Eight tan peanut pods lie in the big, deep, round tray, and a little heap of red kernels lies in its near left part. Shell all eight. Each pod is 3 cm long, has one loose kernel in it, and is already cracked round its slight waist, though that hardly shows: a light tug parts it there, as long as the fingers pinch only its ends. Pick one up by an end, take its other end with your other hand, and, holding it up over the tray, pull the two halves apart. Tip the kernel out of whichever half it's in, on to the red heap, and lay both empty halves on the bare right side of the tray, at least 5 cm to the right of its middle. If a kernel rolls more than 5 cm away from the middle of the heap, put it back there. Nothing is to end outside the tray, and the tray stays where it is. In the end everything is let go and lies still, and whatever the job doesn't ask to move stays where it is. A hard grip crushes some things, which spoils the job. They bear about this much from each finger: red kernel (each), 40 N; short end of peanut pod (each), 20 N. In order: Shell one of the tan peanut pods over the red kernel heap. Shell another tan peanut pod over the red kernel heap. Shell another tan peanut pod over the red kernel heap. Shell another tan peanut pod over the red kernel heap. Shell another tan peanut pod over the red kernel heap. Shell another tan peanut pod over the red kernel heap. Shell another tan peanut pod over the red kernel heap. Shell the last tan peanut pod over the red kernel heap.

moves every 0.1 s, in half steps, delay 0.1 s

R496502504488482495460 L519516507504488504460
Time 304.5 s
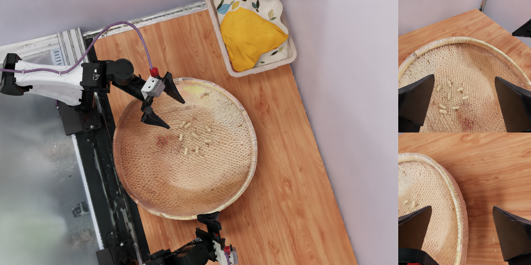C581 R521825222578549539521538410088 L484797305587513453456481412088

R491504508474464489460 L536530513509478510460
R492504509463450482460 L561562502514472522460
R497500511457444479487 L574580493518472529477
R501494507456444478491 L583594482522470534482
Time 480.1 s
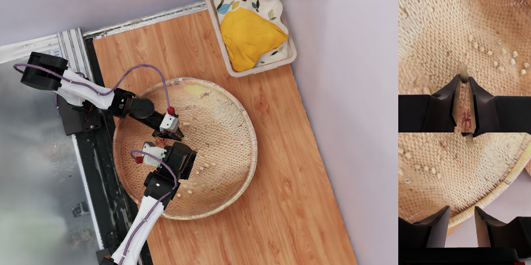C581 R495827276515588546525452584036 L487846294584532456458487410012

R489488548512470492500 L522374456485560425500
R494488538512476495500 L519378464487548431500
R495490531510480496500 L520384471488538438500
R496490525509486498500 L519382473489528443500
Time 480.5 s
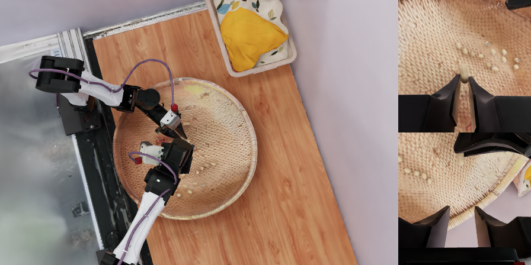C581 R494828281511587548513450586036 L489847292575522438439487422012

R497492521507490499500 L516382473490520447500
R499492517507494499500 L517382471492516449500
R501490516507496499500 L517384474493512450500
R501488516507498499500 L520386477491510451500
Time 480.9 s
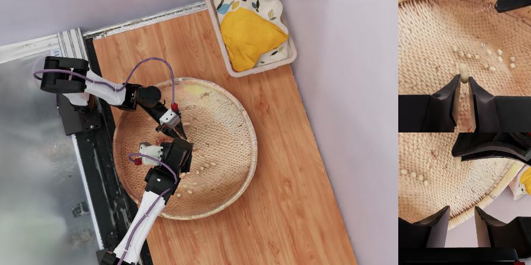C581 R493828282509587549510450586036 L489846292572519433434487426012

R499490514507498499500 L520388477493510453500
R501490513 L520390480494508454500
R501492510 L521398484492506458500
R500494506 L518412490494502463500
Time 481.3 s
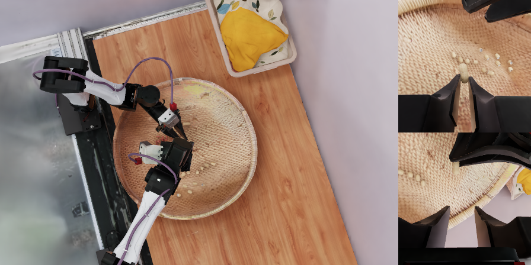C581 R493827283509586551509448585036 L490842291571514431431491428012

R500496503 L512438492496502471500
L507464496497500481500
L506476498498500489500
L506484500498498494500
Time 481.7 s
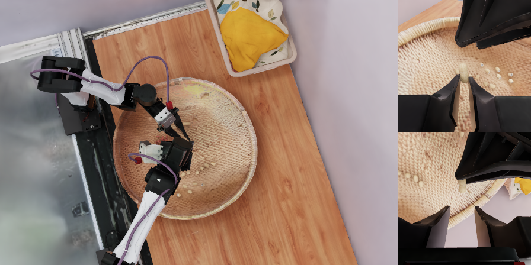C581 R493827283509585552509447585036 L492834290571504430430498429012

L503494500
hold
L501504501
L503504503
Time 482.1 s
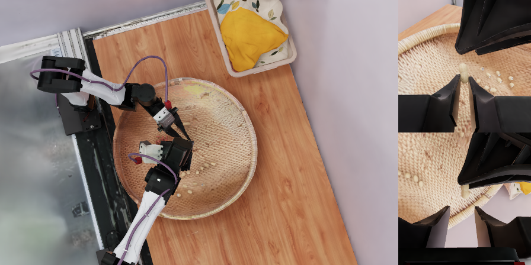C581 R493827283509585552509447585036 L492832289571501429429500429012

L500506503
L500506503
L500504503
L500504503
L500504503
L499506501
R501504507 L499504501
R501510516 L499504501
R500516518 L501504501
R499522520 L500506500
R499520517 L500506500
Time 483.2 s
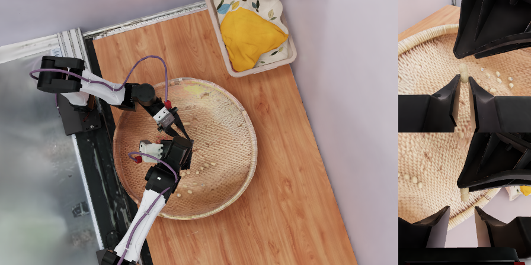C581 R493828285509585552509448585036 L492831289571501429429500429012

R501518516 L500506500
R501520510 L500506500
R501524507
R501520504
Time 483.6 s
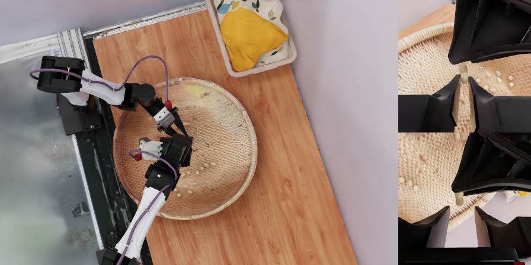C581 R493829287509584553507446584036 L492832289571502430430499429012

R500520500
R500518500
R500518497
R500518497
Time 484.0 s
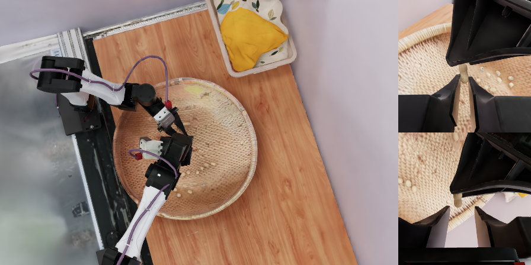C581 R493829288509584554507446584036 L492832289571502430430499429012

R500518497
R500518497
R500516494
R500512494
R500506494
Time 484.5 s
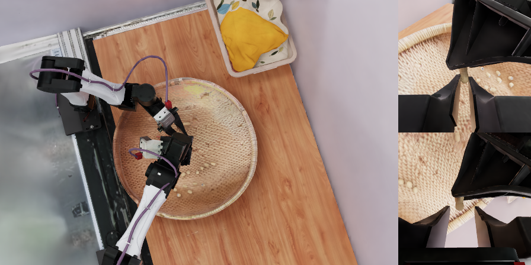C581 R493831288509585552508447584036 L492832289571502430430499429012

hold
hold
hold
hold
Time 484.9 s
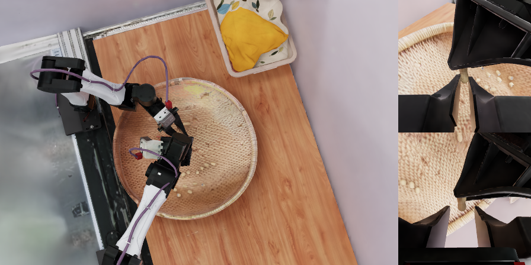C581 R493832287509585552509447585036 L492832289571502430430499429012

hold
R500498500500500500474
R500498500500500500474
R500500500500500500481
hold
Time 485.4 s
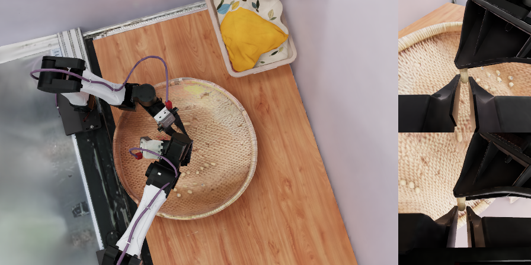C581 R493832287509585552509447585012 L492832289571502430430499429012

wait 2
R499498493497498503500 L499502501
R499496487494496502500 L497502503
R505486482496496504500 L494508505
R511474477 L491512511
R512474471494498505500 L469520514509490508500
R516476464494500508500 L447528515519482518500
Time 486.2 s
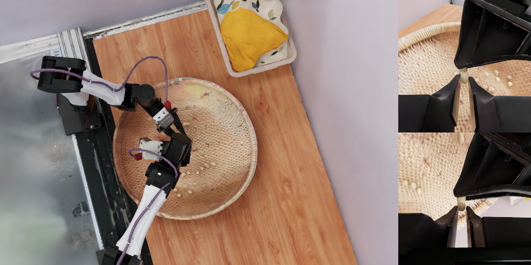C581 R492831287507586551509448585012 L491832289570501429429500430012

R523480453490502509500 L425556524528468534500
R530484441488506511500 L413576529536460546500
R532484440486506515500 L415600530539456556500
R528488441488504519500 L415624540543450566500
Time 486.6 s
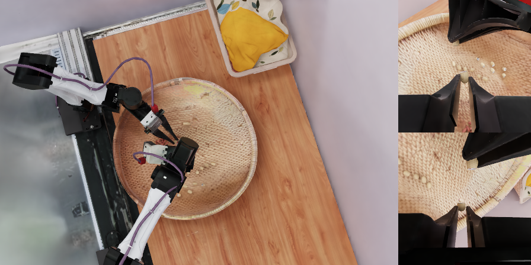C581 R496830281505588547514453587012 L481832289577511437436501423012

R529494442487506522500 L421636549544446573500
R527508444487506525500 L423634552544444576500
R523524447484508527500 L435616553538442576500
R518530454484508530500 L446590551533442570500
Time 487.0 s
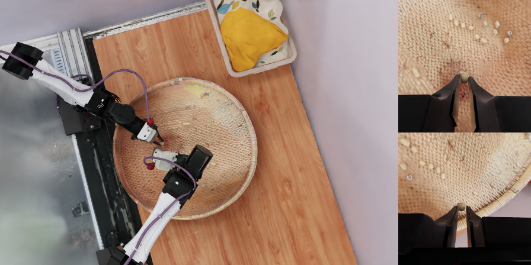C581 R502830272500591541524460588012 L468848290577546456451499413012

R515536460484508530500 L459570547526440565500
R511542464485510532500 L463564543525442564500
R506548468484510533500 L470554535519444563500
R504552472484512533500 L476544530515448562500
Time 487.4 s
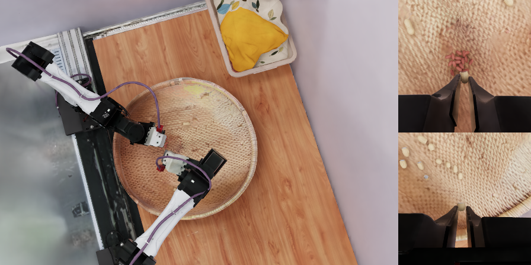C581 R505838267491594533534472590012 L463858293565573482473500404012

R501554477485514535500 L479530524510452556500
R498556477484516536500 L480522523507456553500
R500554482485516535500 L480514523506458548500
R501554489485516532500 L482512522503462548500
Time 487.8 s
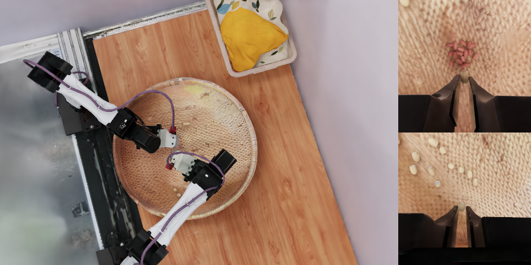C581 R507848264480595525543485589012 L463863294547588497492501400012

R506554495491514526500 L478508517500466545500
R508554500493512522500 L476504516499468544500
R503548497496510517500 L475500514498470542500
R503544497499506511500 L477498513498472542500
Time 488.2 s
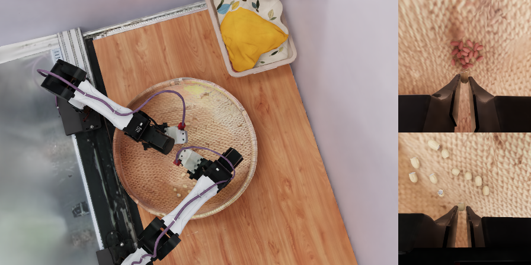C581 R508859264472594519548497587012 L463865294530595503507501400012

R498536494502504509500 L477498513495472542500
R492536491502504509500 L474496513495474542500
R491536490501504510500 L474494513495480545500
R495530491502504509500 L472492511493486546500
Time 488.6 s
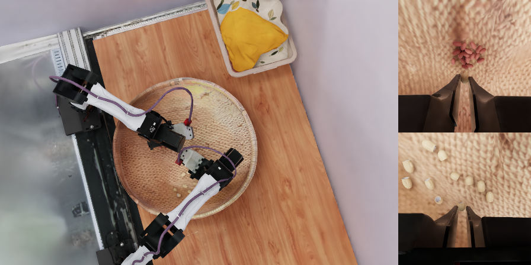C581 R508865264471594519549498587012 L464865295514599503519500402012

R496526493501504510500 L474492510493490549500
R494526490499504511500 L470492511491494550500
R492524488499504511500 L474490507493498552500
R489522488499504511500 L480488504490500552500
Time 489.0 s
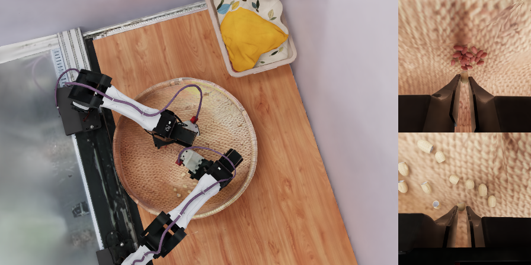C581 R509869264471594519549498587012 L466866295498600499525500403012

R491518490501504510500 L484484501490502552500
R494514490501504510500 L484482503490502552500
R494512490501504510500 L474480507493502541500
R494508490500504508500 L465478509497502532500
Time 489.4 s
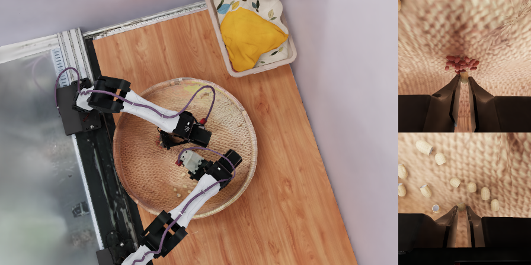C581 R508871264471594519550498587012 L470867293481598495525500403012

R492508488498504510500 L457476512499502525500
R492506488498502510500 L464474511499502520500
R491506490498502510500 L471478510499502517500
R491504490498502510500 L474480510499502514500
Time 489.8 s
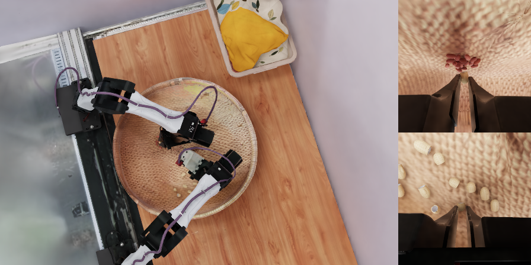C581 R508871264470593520550498587012 L468867293475597494524500403012

R492502491500502508500 L477482510499500514500
R492502491498500507500 L478486509501500513500
R492502491497500505500 L484490506502500509500
R492502491496498504500 L490494504
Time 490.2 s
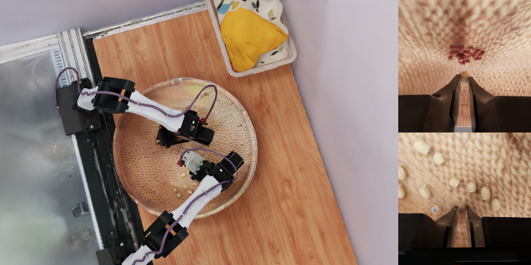C581 R508871263468592522551498586012 L466865294471595493524501403012

R492502491494498502500 L493500501
R493502493
R495502494
R497502497
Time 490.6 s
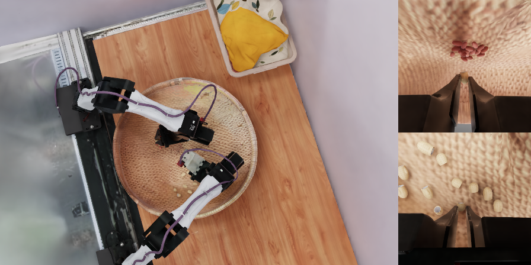C581 R508871263467592521551499586012 L465864294469595494524502403012

R497502497
hold
hold
hold
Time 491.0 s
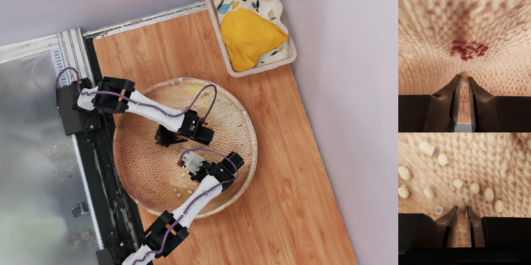C581 R508871263467592520551500586012 L465864294469595494524502403012

hold
hold
R491488487494500502512 L501502501
R482474476491500508512
R479442473490500509509 L501500501500498497500
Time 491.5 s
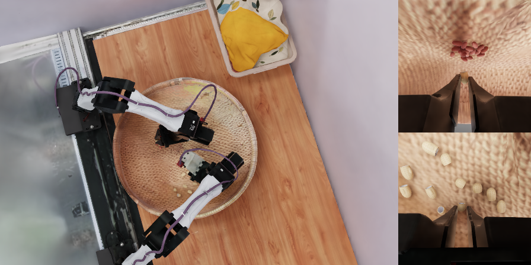C581 R506872261465592517551503586018 L465864294469595494524502403012

R487410485494502505500 L501498501502498496500
R518368514506506489500 L510498502505496488500
R541342531514512477500 L520494501507494481500
R550322526521522463500 L530486503512488468500
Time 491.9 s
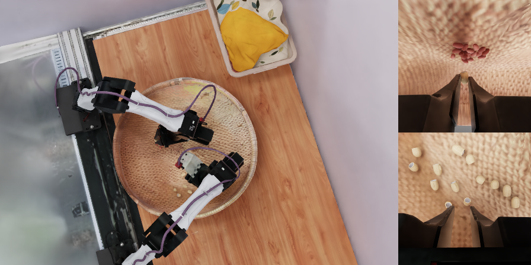C581 R504862257461591510551512585023 L465865295469595495524502403012

R547312514525528453500 L535474503514486455500
R546312491529532445500 L534460496517484444500
R558300484536534436500 L532452491519482437500
R573316462542534430500 L547458469522478432500
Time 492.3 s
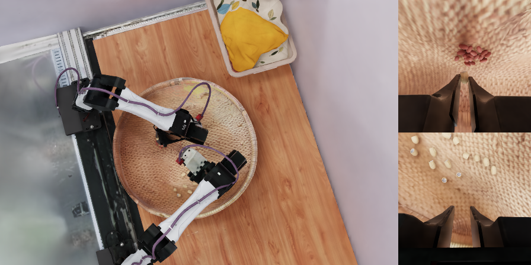C581 R510842257478596517560500580023 L466864296485599501529505404012

R587344441542534430500 L561466451524476431500
R599392407538534437500 L581478414524478428500
R610424394533532441500 L593484388523480426500
R607452391529528448500 L590488369517486432500
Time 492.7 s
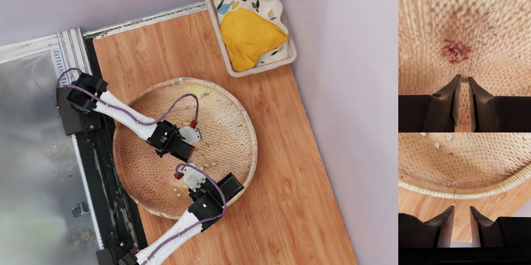C581 R516825243504596528569477569023 L470860287513598512534507406012

R604464394526522450500 L588496358509490438500
R590468415522516456500 L583510380503490452500
R576468432519512459500 L584516401496490463500
R558458472518504463500 L569528442496490474500
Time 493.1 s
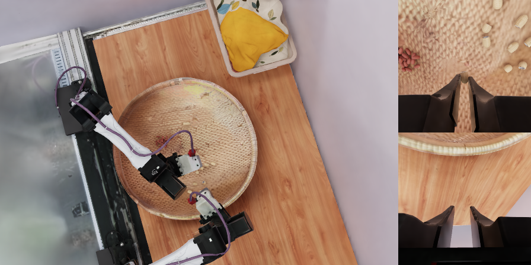C581 R526828222516594528577470556023 L477863266535592518534505406012

R545450503518498466500 L553536472497490481500
R539444519519496467500 L530534492499492487500
R536444522517496468500 L520534498499494490500
R531444520516496470500 L515524502500494492500
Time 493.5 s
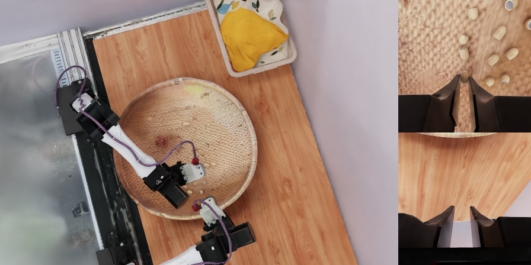C581 R528830218520594528578467554023 L481869262539590518536503407012

R530446519517496471500 L517516501500496492500
R527450519516496473500 L520506498500496492500
R525462516513498478500 L520502498500496492500
R523482511509498486500 L518502500500496492500
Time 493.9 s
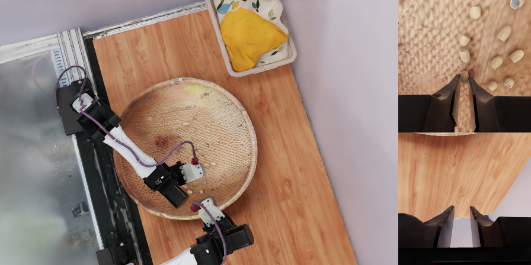C581 R530824219527590533574458553023 L481871262539590518536503407012

R519496507505500493500 L517502501500496492500
R514504504 L516500499500496492500
R507506502 L511500501500496494500
R503508500 L507502502
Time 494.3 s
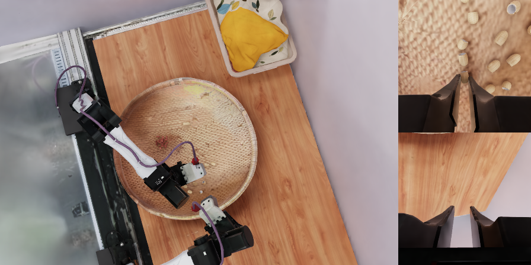C581 R532822221532587537571452552023 L483871262541589519537503407012

R500510500
R499510499
R499510499
R499510499
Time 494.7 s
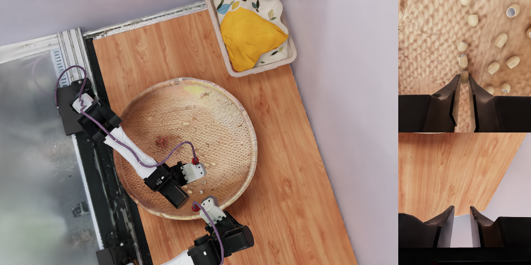C581 R532822221532587537571452552023 L483871262542589519537502407012

R499506499
R499504499
hold
hold
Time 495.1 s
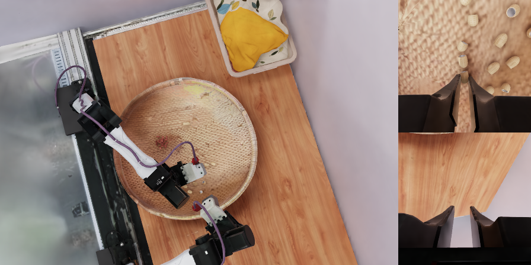C581 R533823221532588536571453552023 L483871262542589519538502407012

hold
L495492507503500503515
L489486512505500506515
L495464507504508504512
L503440497503514500500
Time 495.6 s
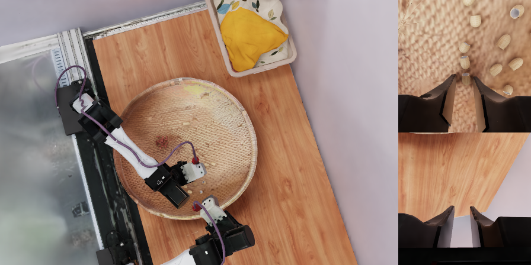C581 R533823221532588536571453552023 L483872263541589521538504408026

L514412504499528493500
L516394515496538490500
L520388552495546486500
L522388576493550483500
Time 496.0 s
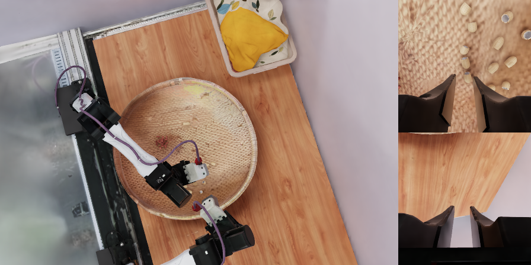C581 R532823221531588536571453552023 L485865264544588519530505405026

L522416606493552483500
L526442619493554483500
L522474630495550483500
L524492632495546483500
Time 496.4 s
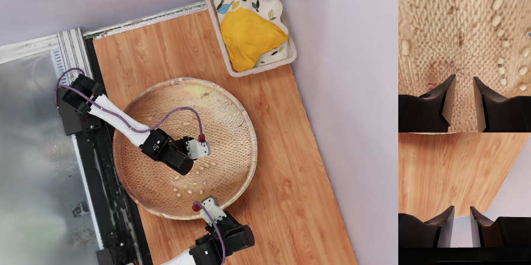C581 R532823221531588536572453552023 L488856286550586511517503401026

L522504609495540483500
L523508586494536481500
L517514546494532484500
L507518520494528490500
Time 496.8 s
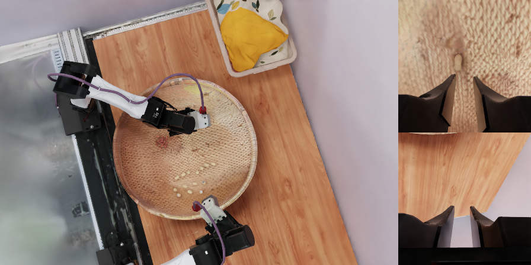C581 R532823221531588536572453552023 L489862309551585509509505401026

L509500495494524490500
L512486481492520488500
L513480478492518488500
L508480479492516491500
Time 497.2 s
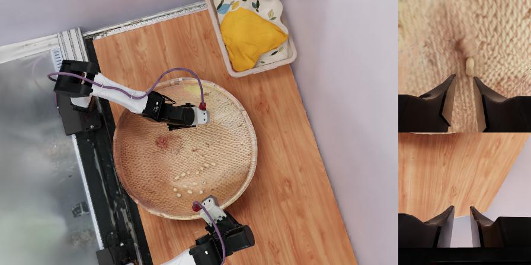C581 R532823221531588536572453552023 L489866313552585506504505400026

L505482479492514491500
L504482480493512493500
L504482483493510493500
L505482488496508493500
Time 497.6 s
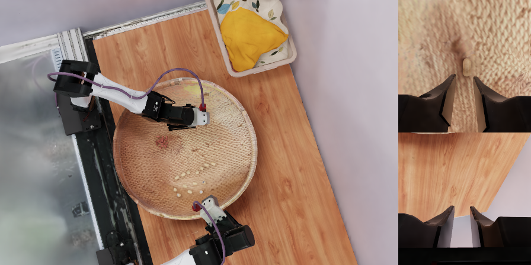C581 R532823221531588536572453552023 L489865312553585503501503400026

L505486490498504494500
L502496496
hold
L497504500
